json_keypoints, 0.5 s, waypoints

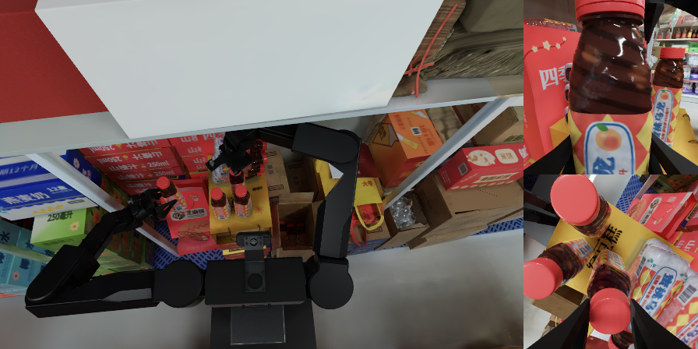R 365 66 830, -9 20 -98, 82 57 4, 36. L 318 302 735, 47 -88 10, -88 -47 1, 55. Camera -108 -29 1699, 46 0 -89, -4 -100 -2
{"right": {"points": [375.9, 42.8, 947.3, 341.6, 50.5, 829.2, 387.4, 82.3, 831.2]}, "left": {"points": [262.5, 407.8, 722.7, 285.4, 284.9, 735.2, 351.4, 319.8, 734.8]}}

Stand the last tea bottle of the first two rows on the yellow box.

{"right": {"points": [381.5, 55.4, 923.6, 361.1, 70.3, 805.9, 376.9, 82.6, 806.4]}, "left": {"points": [264.1, 409.3, 722.2, 303.2, 295.3, 735.2, 334.0, 311.1, 735.2]}}
